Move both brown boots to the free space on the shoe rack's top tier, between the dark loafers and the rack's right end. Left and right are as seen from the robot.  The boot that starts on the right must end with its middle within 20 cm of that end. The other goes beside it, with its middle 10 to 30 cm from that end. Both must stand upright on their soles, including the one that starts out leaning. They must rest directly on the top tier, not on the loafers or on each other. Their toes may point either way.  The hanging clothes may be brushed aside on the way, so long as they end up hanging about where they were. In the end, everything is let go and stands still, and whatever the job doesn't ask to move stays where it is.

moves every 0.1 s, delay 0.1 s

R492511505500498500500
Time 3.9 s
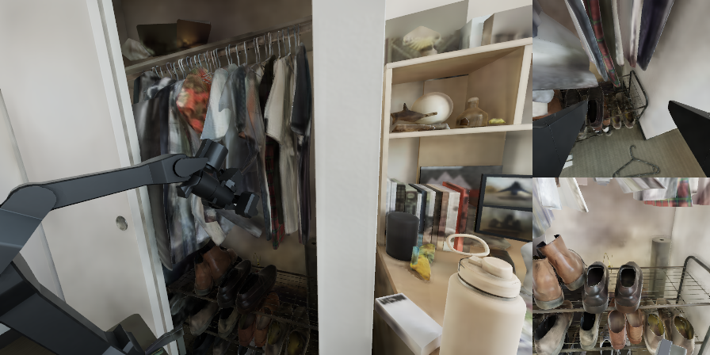C510 R484547383547564561578502437087

R483523509501497499500
R472537515501495499490
R467545519501494498491
R462551521501493498492
R462551521502493498500
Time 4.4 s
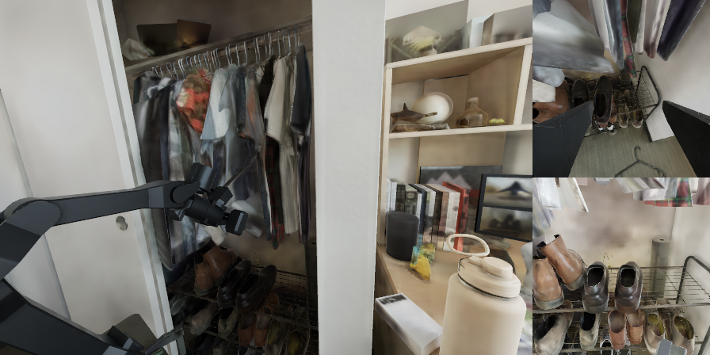C510 R471563390543563565583500444073

R461552522502492498492
R461551522502492498495
R462551521502493498493
R461551521502493499495
R463549524501493499493
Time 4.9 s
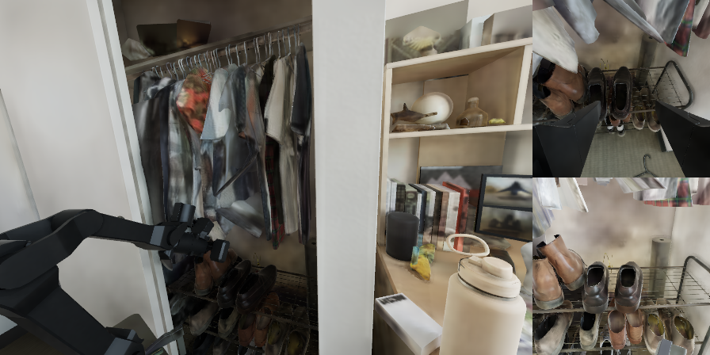C510 R452590400536559572590499456058

R463546527501493498495
R466541532502494498493
R467537535502494498495
R470531541501495498500
R471527544501495497500
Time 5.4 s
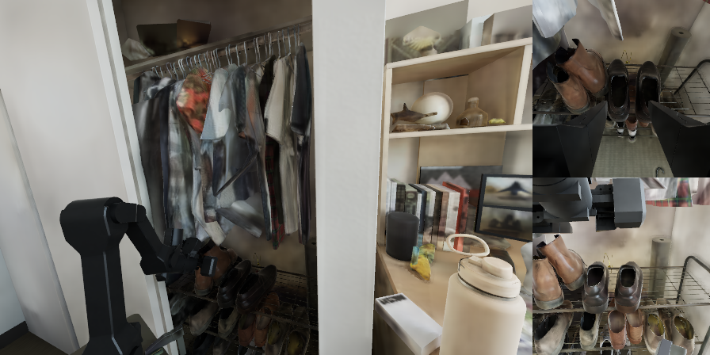C510 R435611415530557577594496466045

R474521549501495497500
R475518552501495497500
R479512555501496498500
R481508555501497498500
R486504545501498498500
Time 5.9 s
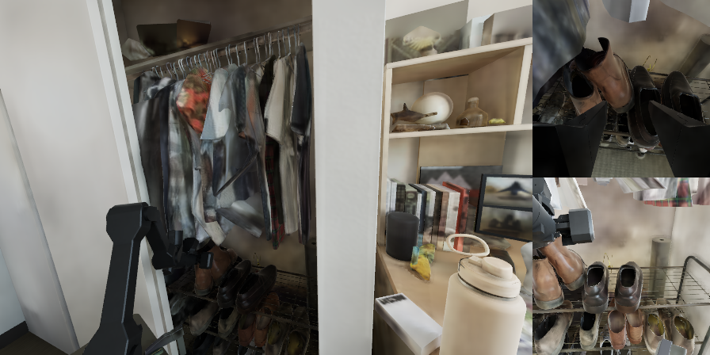C510 R423622441526555579596493474045

R490501534501498498500
R495500517
R498499506
hold
hold
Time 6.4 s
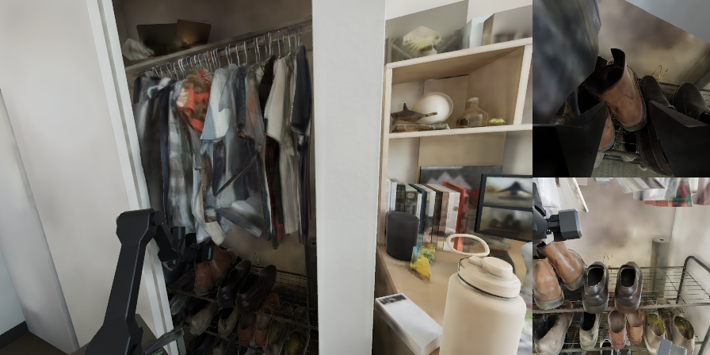C510 R420623452525554580597491476045

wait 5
R501500515495501500500
R502499530490503499500
R503501540487504499500
R504504543487504499500
R509512536491502499500
R513518528495501499500
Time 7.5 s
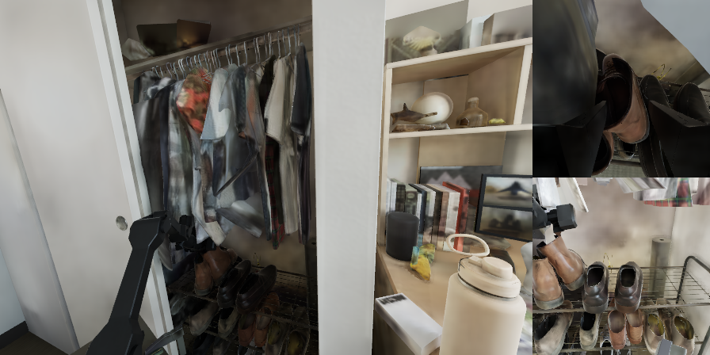C510 R422624468530567569595485473045

R513521521498500500495
R511519518499500500495
R509515514500500500493
R507512511
R505507506500500500464
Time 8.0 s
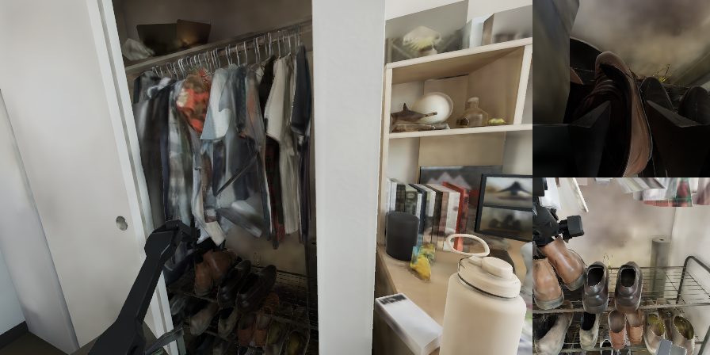C510 R428634477530568566595484473035

R502503502500500500468
R499501501500500500480
R496502500500499500492
R496500501500499501492
R496501500500499501492
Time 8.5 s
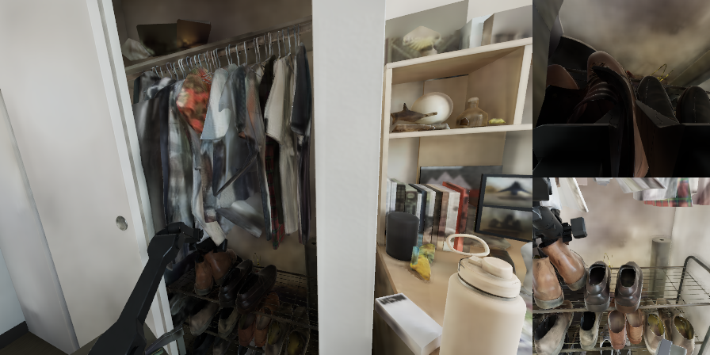C510 R430635478533568565594483471009

R496500501
R496501500
R496500500
R496500501
R496491501
R496481501
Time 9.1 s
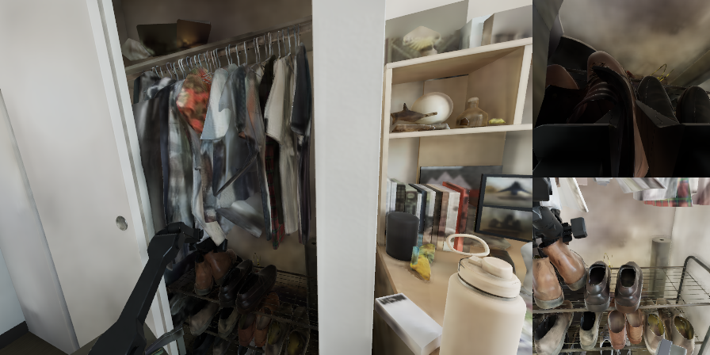C510 R430635478532568565594483471009

R496478501
R497476502
R499481503
R499487503
R499492503
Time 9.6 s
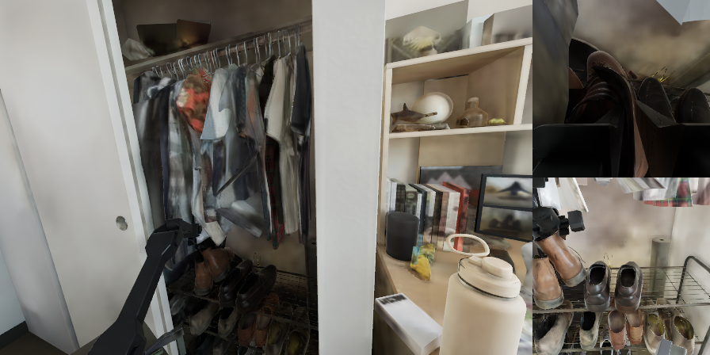C510 R429630477530570565595483474009

R500493502
R500493502
R500492503
R500493502
R500496501
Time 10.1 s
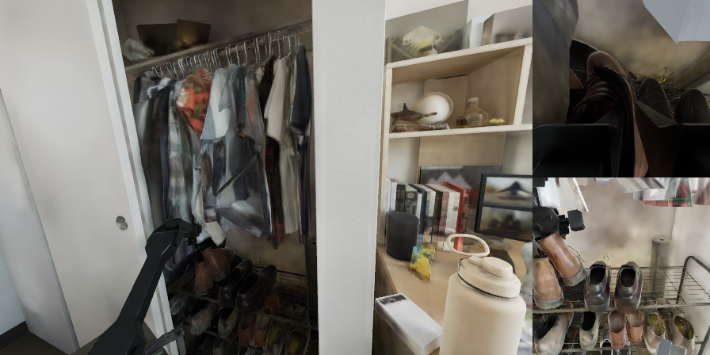C510 R429629478530570565595483474009

hold
hold
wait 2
R507487498501499505492
R514473495503499510492
R519465490504500514492
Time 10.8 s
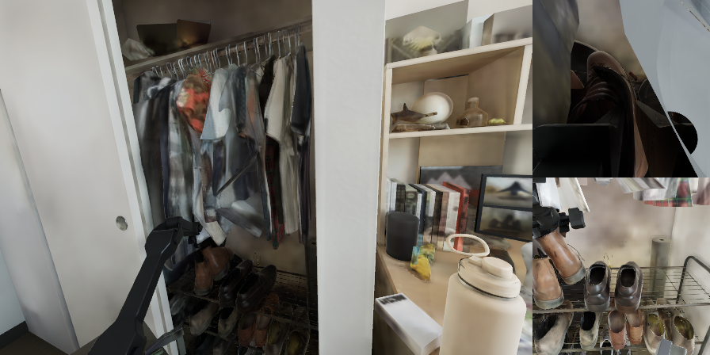C510 R430626477527570566596487474009

R519461486505501516492
R507475471503504511492
R497488459501507505492
R489497444500510502492
R487501435500510501492
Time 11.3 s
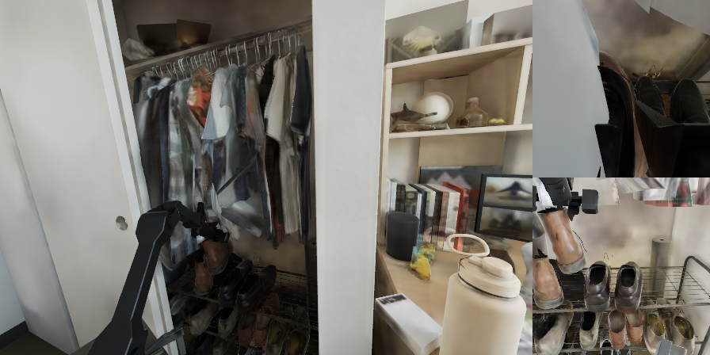C510 R434613464521570568594505466009

R491498432501507502492
R496495432501504503492
R508494439501501504492
R519495447501500504492
R538497461501502505492
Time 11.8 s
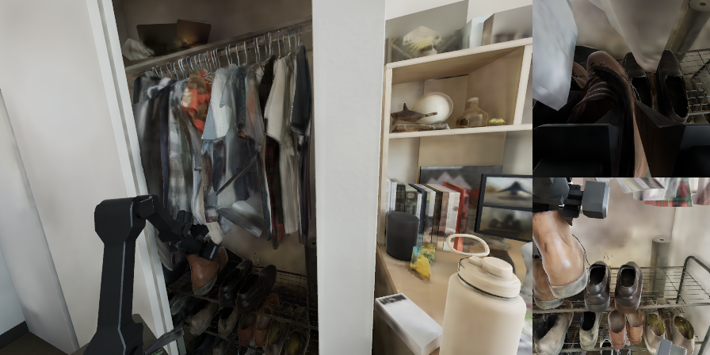C510 R433609432524570567590510458009

R552498471501504505492
R562500476501505505492
R565499478501506504492
R565500478500507503492
R565500478500508502492
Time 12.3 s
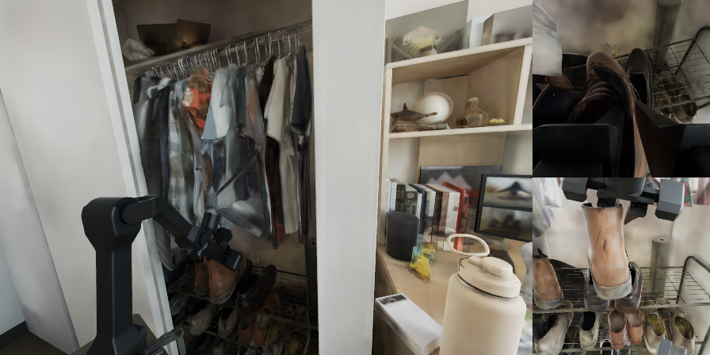C510 R460608417524571566584518450009

R565500477500509501492
R564500478500509500492
R563502483500509499492
R562505488499509499492
R557511503499509498492
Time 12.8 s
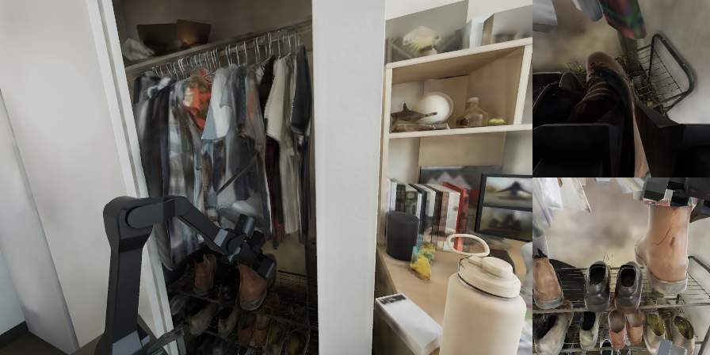C510 R493608407535571561575519436009

R554515516498508497492
R550523529497507496492
R548525538497507495492
R539528536498506496492
R531526533499503497492
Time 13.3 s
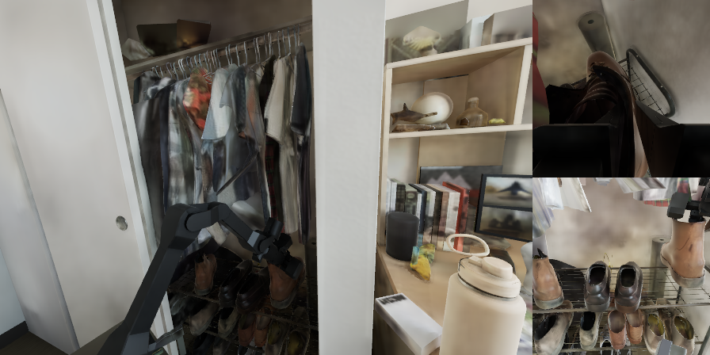C510 R519619417547571553566511426009

R522523526
R517521520
R508512510
R502504504
hold
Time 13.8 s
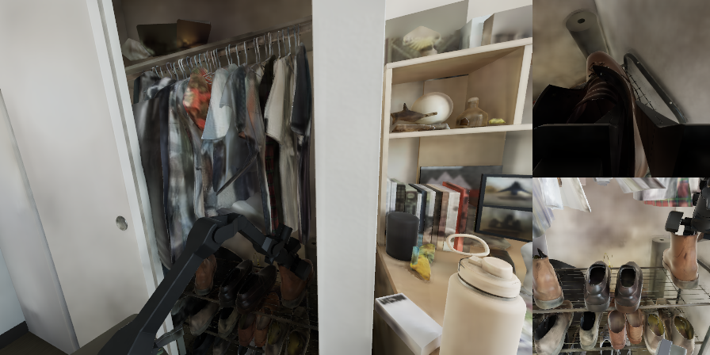C510 R528629427550570551565509425009

hold
hold
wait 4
R505507496500500498492
R510513493500499496492
R511518492499499496492
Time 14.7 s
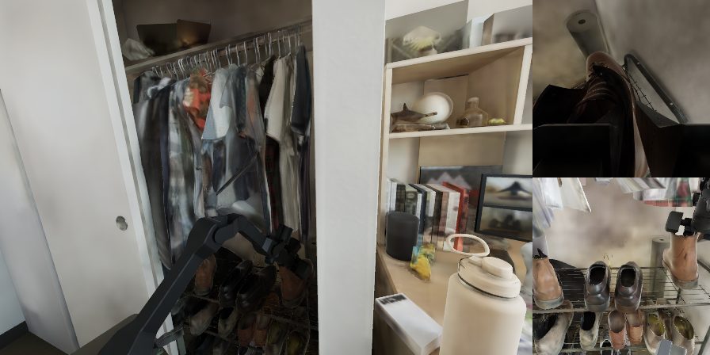C510 R529630426550569552566508425009

R510518494499499497492
R504518498
R502519499
R500515500
R500511500
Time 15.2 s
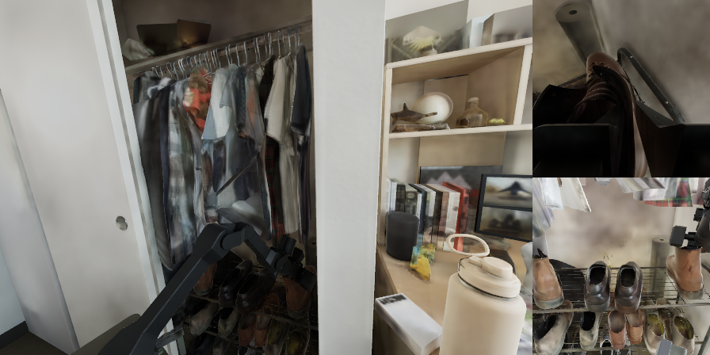C510 R532639424552568552567505426009

R500508501
R501508500
R499506500
R499505499
R498504499
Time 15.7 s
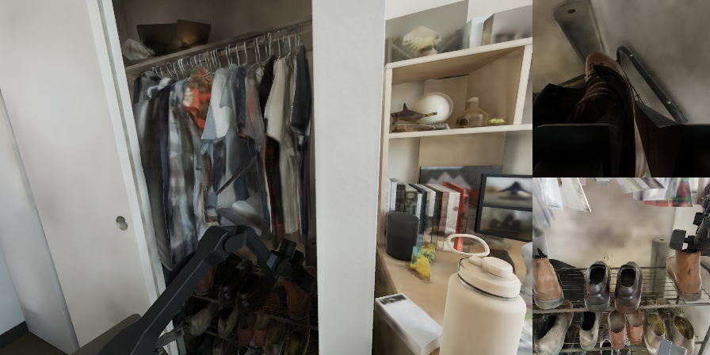C510 R533641424553567552567505426009

R498504499
R498505499
R499504499
R499504499
R499503499
R499503499500500500540
R499503499500500500540
R499504499499500500540
R498504499499500501520
R499502500
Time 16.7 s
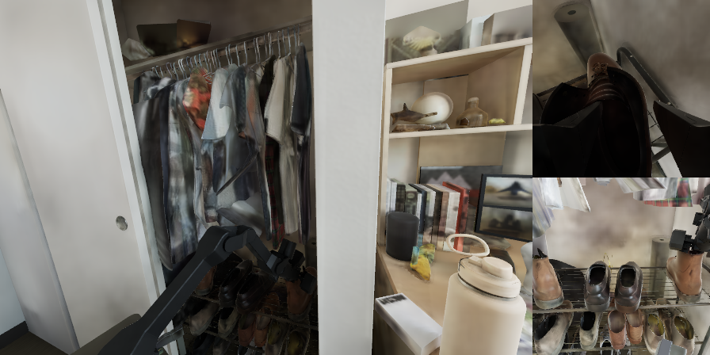C510 R533641424553566553567505426055

hold
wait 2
R496491493
R492480487
R488475483
R485474483
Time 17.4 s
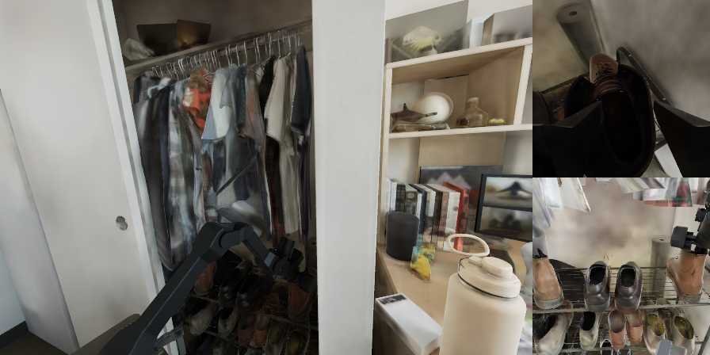C510 R530636421553567552567506426055

R476479477
R469481471
R471486475
R477489480
R489492490
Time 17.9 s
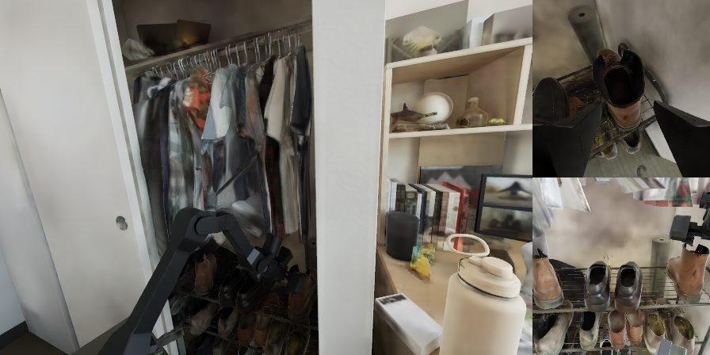C510 R517627410552567553567505426055

R497497497
R501498501
R501497501
R501498501
hold
R500498501
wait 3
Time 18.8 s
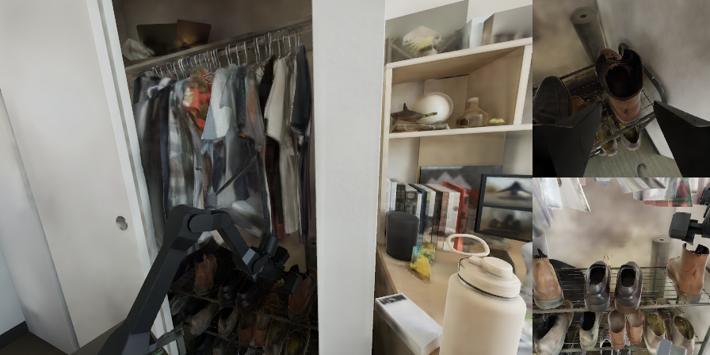C510 R515626408553567553567506426055

hold
R485500502500495499494
R469500503500491498494
R448500507501485496485
R436500509501481496490
R430500513501479496486
R430500515501478495494
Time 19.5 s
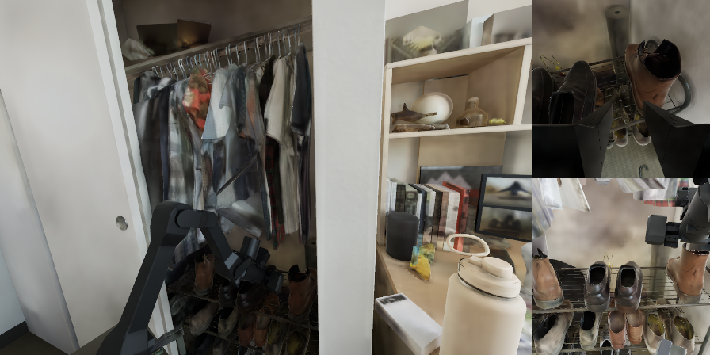C510 R494626411543564564582503442031

R430502517501478495495
R430504518501478495505
R431504521501478495500
R432506522501478495500
R433506525501477495500
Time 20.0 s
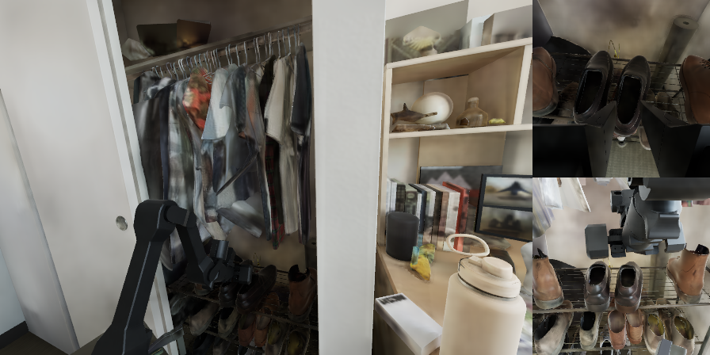C510 R460627421520560578597496477025

R433506526501478496500
R435506530501479496500
R437506533501480496500
R444506537501482496500
R448506538500483496500
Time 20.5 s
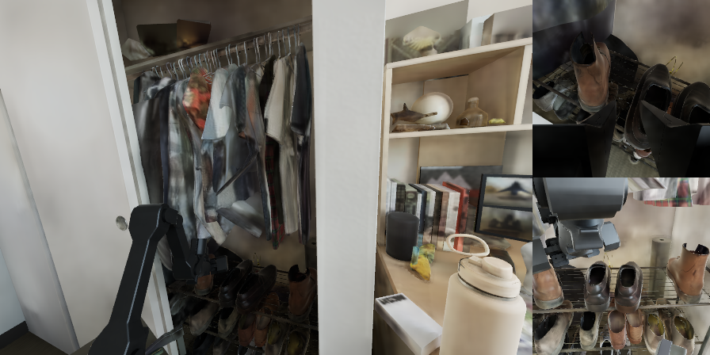C510 R428630436495558581598490514025

R461505532500487497500
R472505525500491498500
R487503513500496499500
R495501504
hold
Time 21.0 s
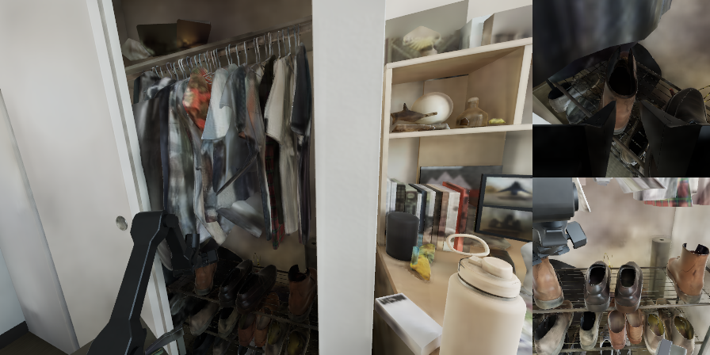C510 R414632449483558580594486530025

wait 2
R499500513496499499500
R498498526492497497500
R496498537489496497500
R495501541488496497500
R495510536492498498500
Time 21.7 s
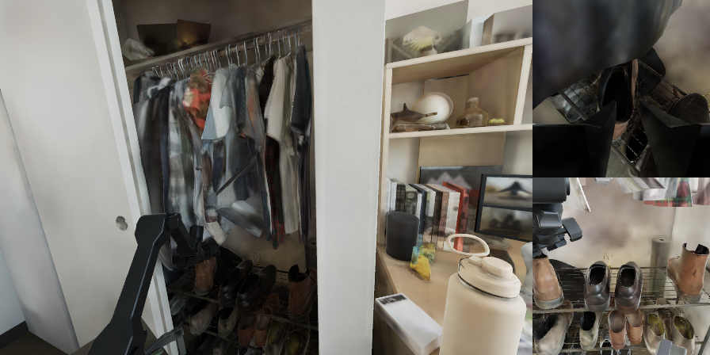C510 R413633460482567572593487535025

R494517528496499499500
R495520521
R495517517
R496513514500500500493
R497511512500500500493
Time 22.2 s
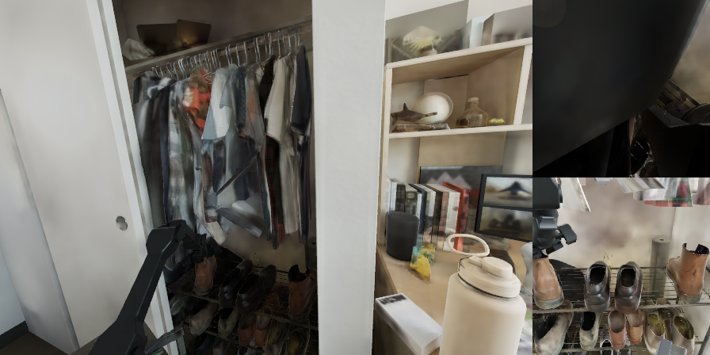C510 R411641472482572567592488538023

R498506507500500500480
R499502503500500500484
R499500501500500500492
R499500501500500500493
R500500500500500500493
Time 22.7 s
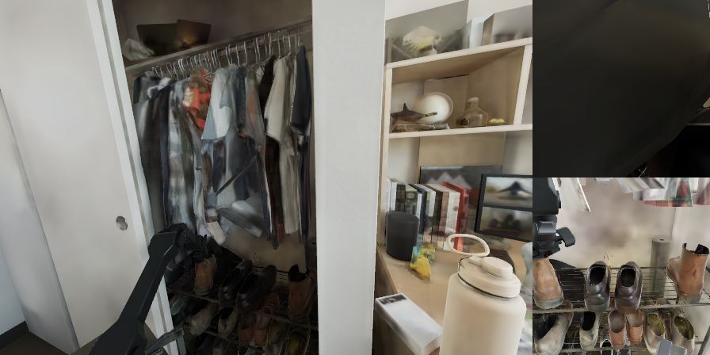C510 R410643474482572567592488538008

hold
R501489499
R502477498500502500493
R506470492501506499494
R509469488502509498495
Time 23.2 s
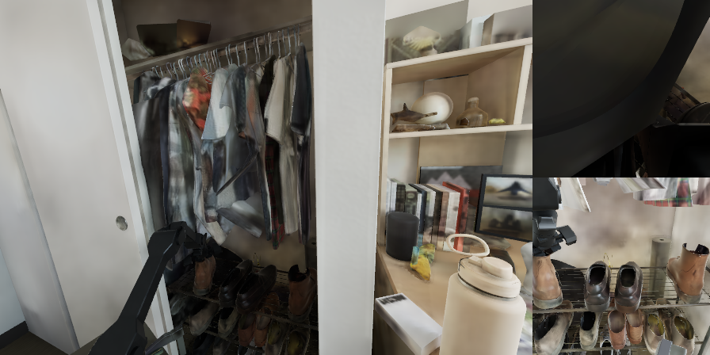C510 R412641472484574565592488536006

R519472479503516497495
R527476470503522496495
R525482473502521496495
R519486480502516497495
R508489492502508499495
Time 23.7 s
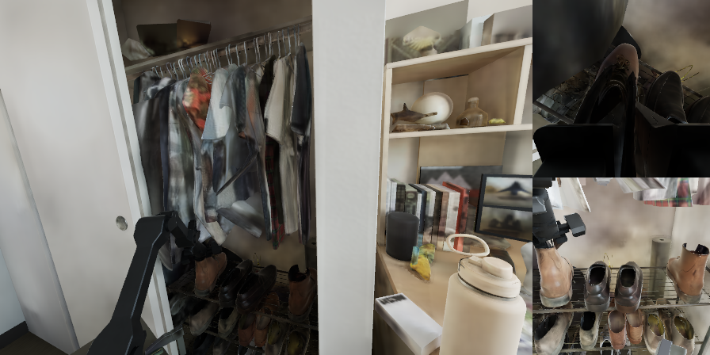C510 R421632459509574567598480509006

R502491500503502499495
R499491504
R500492503
R500493503
R500494503
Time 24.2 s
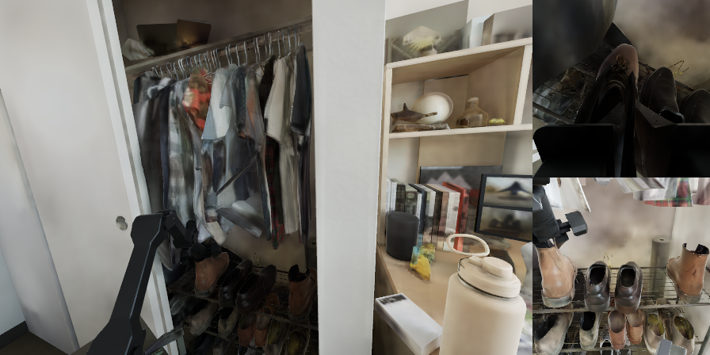C510 R422631458512573567598479505006

R500493503
R500497501
hold
hold
hold
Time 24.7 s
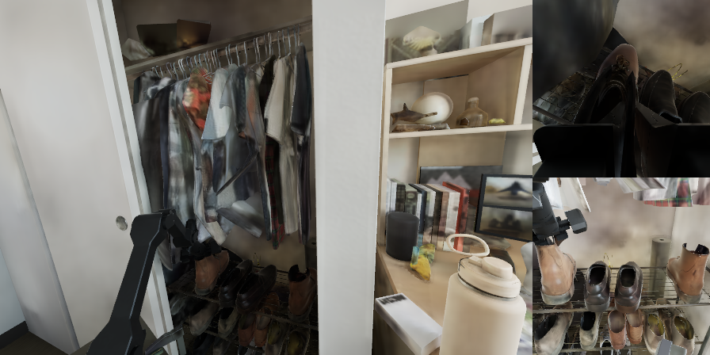C510 R422629459512572568598479505006

R497492488
R494485476500499501495
R489476460
R487470451500498502495
R494472449500499502495
R502474451
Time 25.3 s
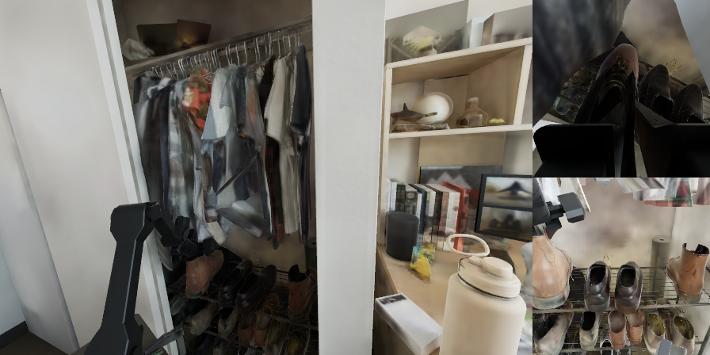C510 R418618442510572569598481507006

R520481458500503501495
R532486463500504501495
R549493470500506501495
R558497474500507500495
R563500478500508500495
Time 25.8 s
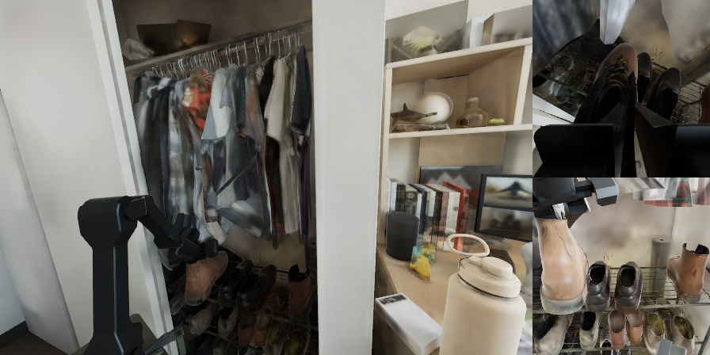C510 R432610423513572568599483500006

R564500478500508500495
R564500479500508500495
R564500480500508500495
R565501482500508500495
R565501483500508500495
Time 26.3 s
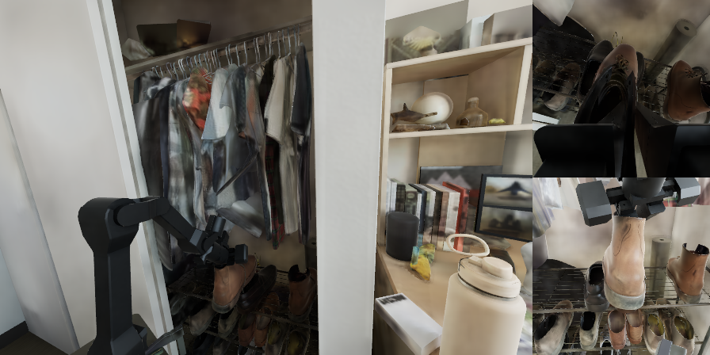C510 R464610412523572566597483485006

R564501486500508500495
R562503489500508500495
R554509503500506501495
R547515516500505501495
R536522534
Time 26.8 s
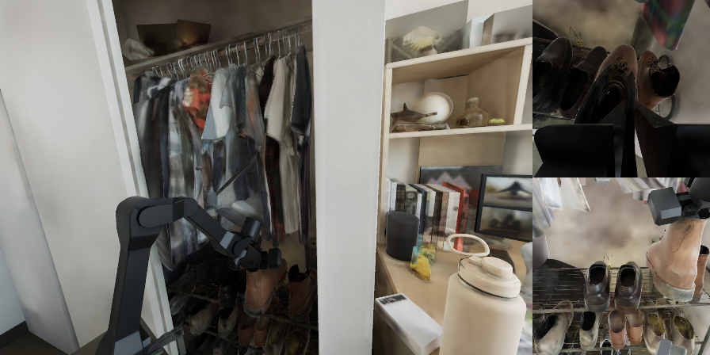C510 R495612408531572562594484472005

R530527546
R522529546
R518528540
R512526527
R509522519
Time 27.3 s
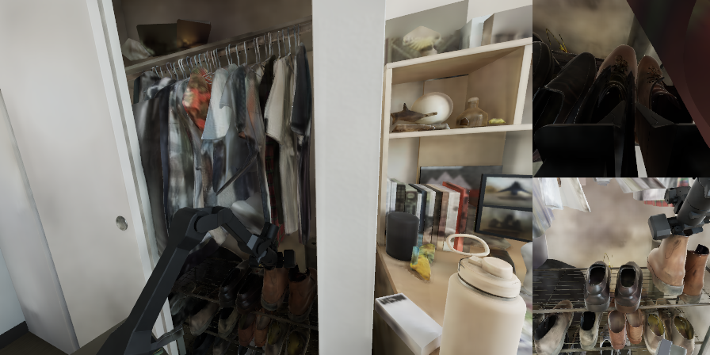C510 R508626427531572562594484471005

R504513509
R501505503
hold
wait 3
R499508501500500499496
R499515501500500498496
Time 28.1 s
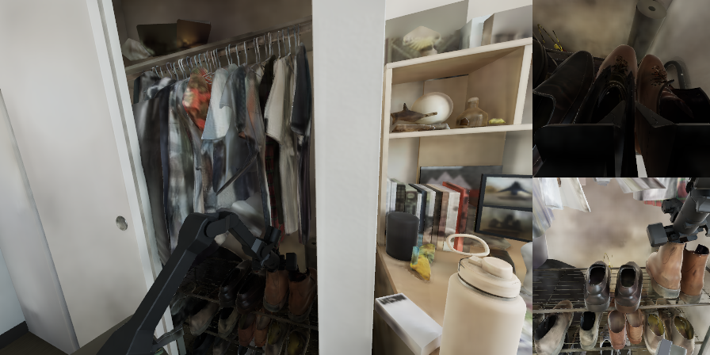C510 R509631431531572562594484471005

R499520500
R498522500
R499518500
R500515500
R500511500
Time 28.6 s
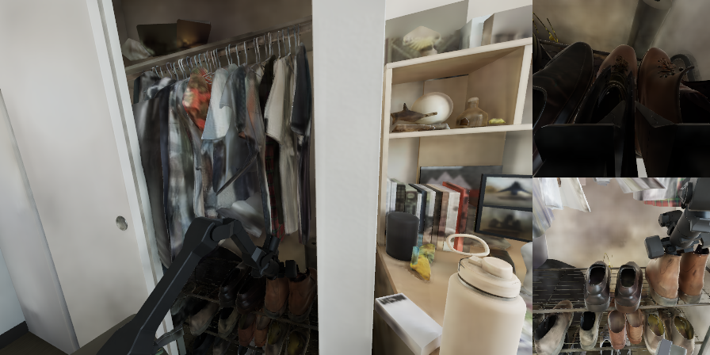C510 R509640431532572562594483471005

R500508500
R500505500
R500502500
hold
hold
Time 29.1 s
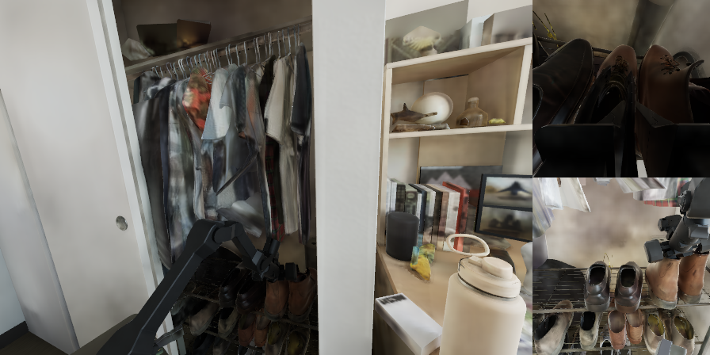C510 R509642431533571562594483471005

R500503500
R500506500
R499505499500499500521
R500504499500500500521
R500504498499500500518
R499506497
R498507496
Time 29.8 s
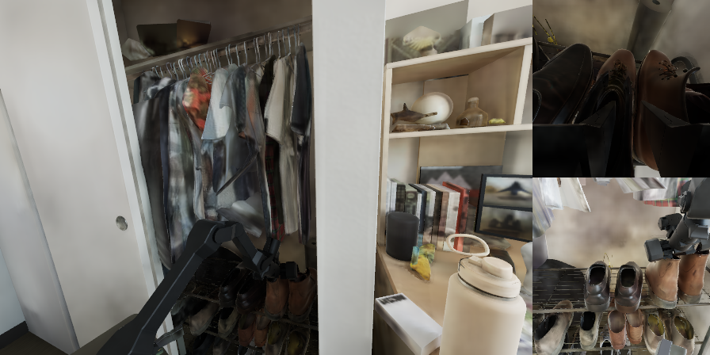C510 R509641432533570564594482471026

R498506497
R499506497
R496494492
R491485485
R490477481
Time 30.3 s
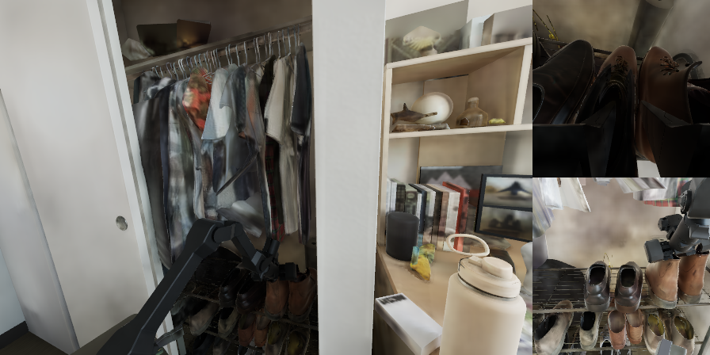C510 R508641430532571563594482471026

R491474481
R489479477502500501505
R488482474504500502505
R482489463507501504520
R478493453510502506516
